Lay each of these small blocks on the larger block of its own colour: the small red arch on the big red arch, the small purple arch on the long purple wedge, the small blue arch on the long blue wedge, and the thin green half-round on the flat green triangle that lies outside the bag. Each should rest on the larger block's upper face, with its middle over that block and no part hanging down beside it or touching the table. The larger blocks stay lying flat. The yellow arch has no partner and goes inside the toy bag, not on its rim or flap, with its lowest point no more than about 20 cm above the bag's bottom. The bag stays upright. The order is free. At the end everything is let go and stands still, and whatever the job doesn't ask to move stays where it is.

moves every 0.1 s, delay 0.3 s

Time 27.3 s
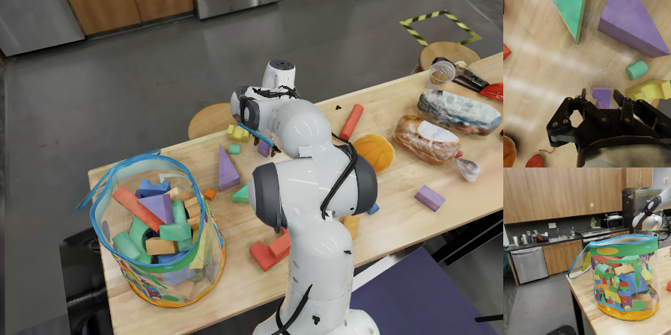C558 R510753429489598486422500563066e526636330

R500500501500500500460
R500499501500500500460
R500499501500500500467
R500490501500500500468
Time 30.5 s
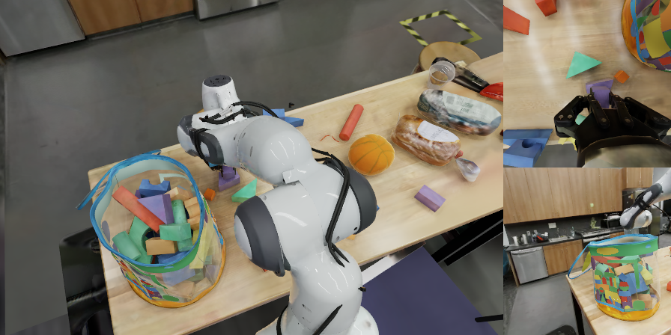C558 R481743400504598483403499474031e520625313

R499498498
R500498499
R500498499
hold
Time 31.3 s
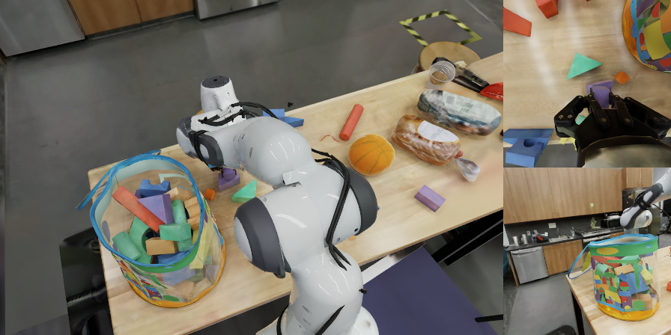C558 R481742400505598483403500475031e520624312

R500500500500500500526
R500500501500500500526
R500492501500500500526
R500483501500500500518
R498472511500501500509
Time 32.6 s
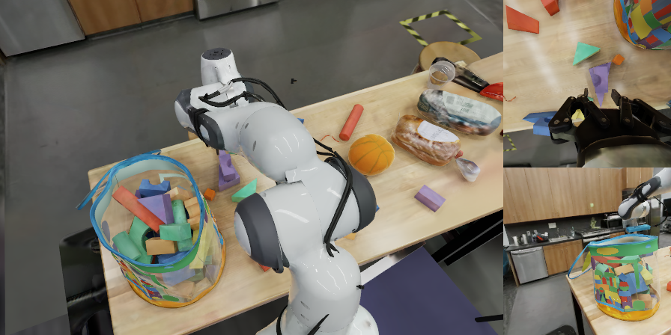C558 R482728417503599487400502491057e520628318

R500519538496512503500
R496524521496508503500
R493525509496506503500
R493518505496504503500
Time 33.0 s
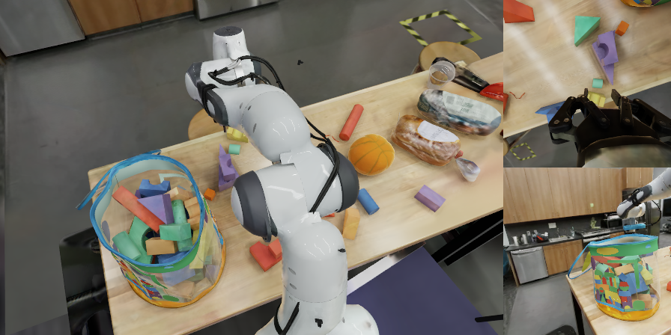C558 R487731434501599486400502507057e518637330

R494511504497503504500
R494506505498502504500
R494504505498501504500
R494503505498501504500
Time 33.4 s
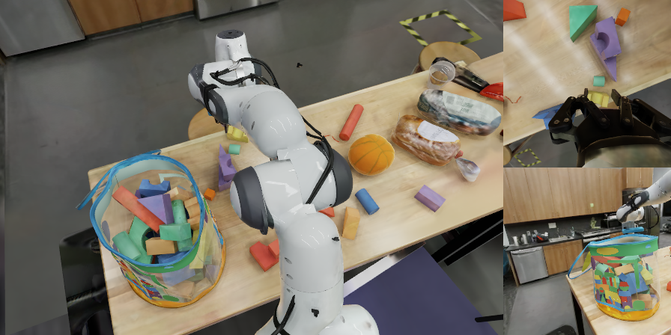C558 R486736435502599484401503511057e518640334

R494504505498501504500
R496504504498501503500
R499503503
R500502501
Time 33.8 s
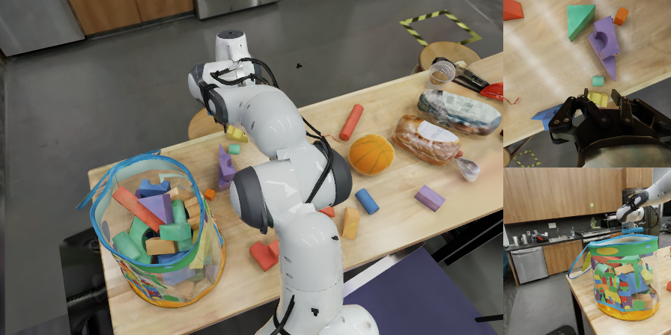C558 R485736436500599484401502512057e517641335

hold
R499498498
R499498498
R499498498
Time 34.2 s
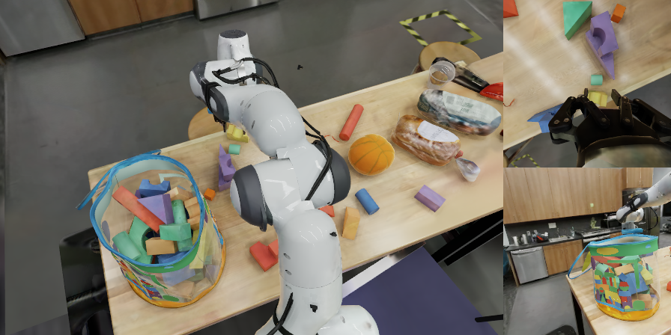C558 R485738437498598483401500514057e517643336

hold
hold
hold
hold
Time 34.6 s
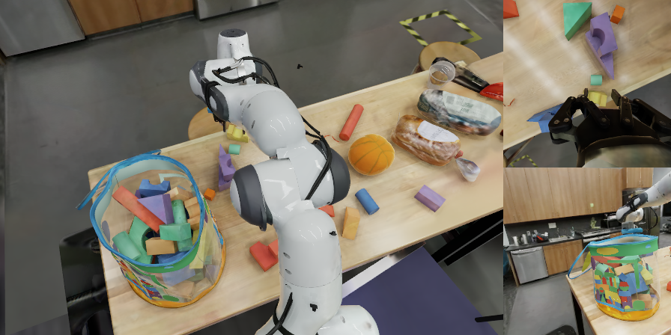C558 R485737437498598482401500513057e517643336

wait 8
R501506497
R501513496
R500528494
R500540494
R499545495
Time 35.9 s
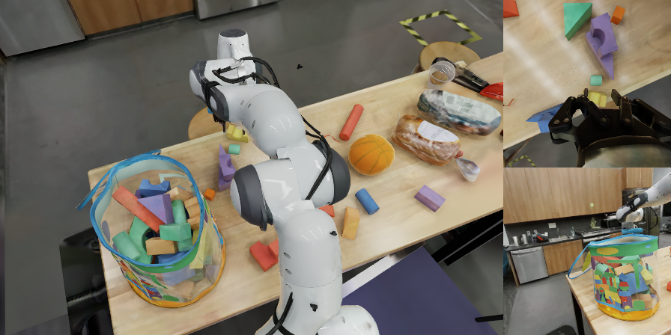C558 R485738436498598481401500513057e517643336

R498546496
R498537499
R498528501
R498516503
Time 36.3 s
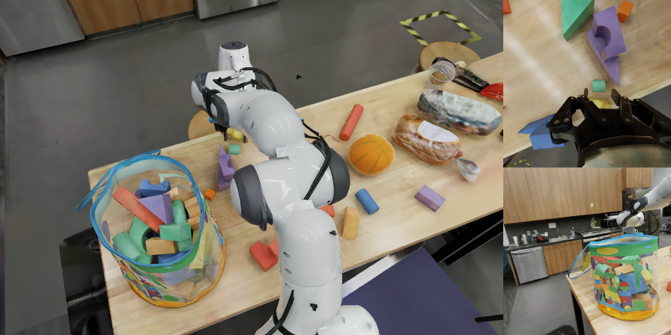C558 R485748433498598480401501513057e517644337

R498509505503499500500
R498505506503499500500
R498504506
R498504506
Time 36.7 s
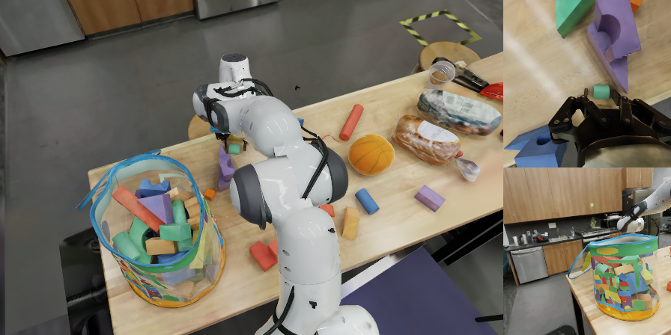C558 R485754432498598480401501513057e517645338

R498504505
R499504504
R499504503
R500503502
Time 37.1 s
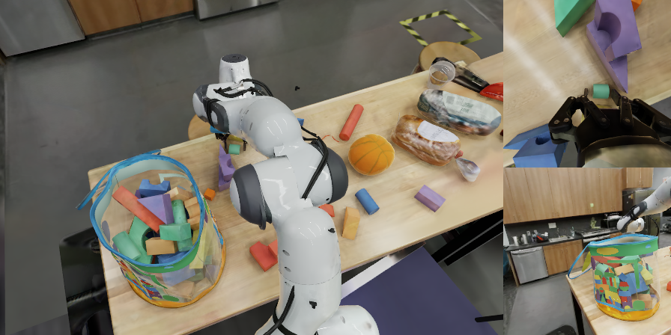C558 R485754433498598482401500512057e517645338

R500502501
hold
hold
hold
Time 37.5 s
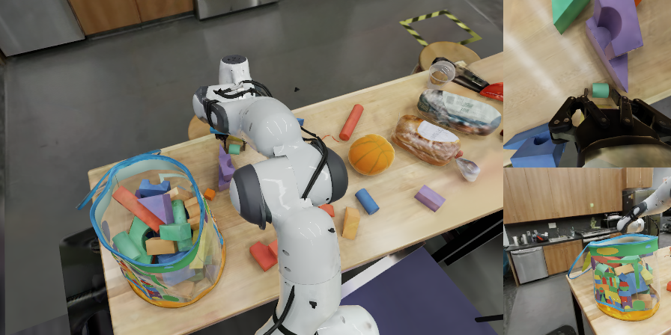C558 R484755433498598483401500512057e517645338

R502500501
R502500501
hold
hold
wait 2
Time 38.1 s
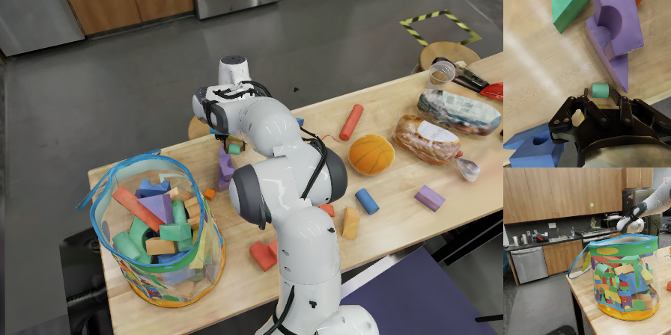C558 R485755433498598483401500512057e517645338

hold
R499500501500501500460
R500499501500501500460
R500499501500501500460
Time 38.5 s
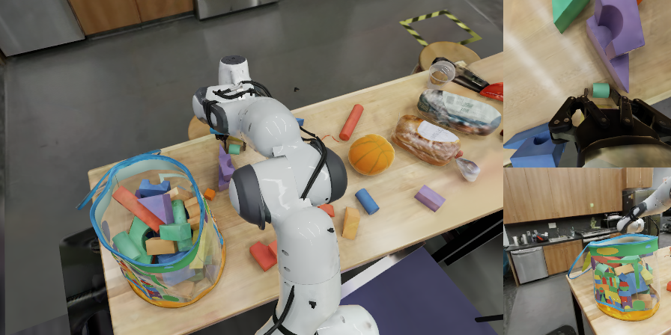C558 R485755433498598483401501512057e517645338

R499499501500501500460
R499499501500501500466
R499499500500501500469
R499490500500501500469
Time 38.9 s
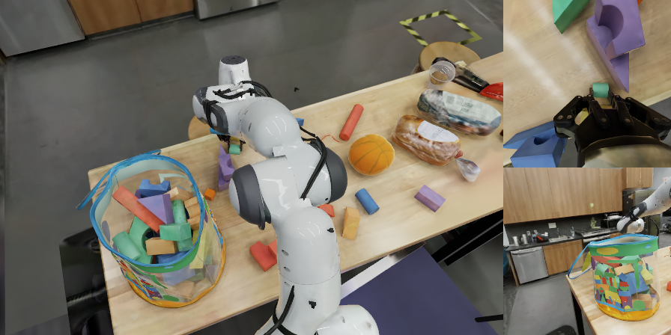C558 R485755433499598483401501512031e517645338

R499481500500501500469
R500460498
R502442494
R508431480498500500490
